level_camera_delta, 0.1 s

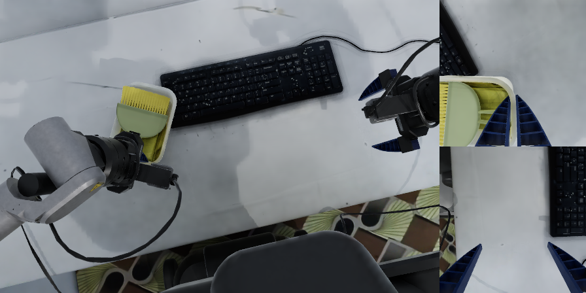R 327 787 179, -34 94 -7, -22 -1 98, 101. L -171 823 92, 21 97 9, -22 14 -96, 7. Camera 924, 0 99 16, 100 0 0

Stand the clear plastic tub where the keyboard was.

R500500500500500500501 L548497496501529500493
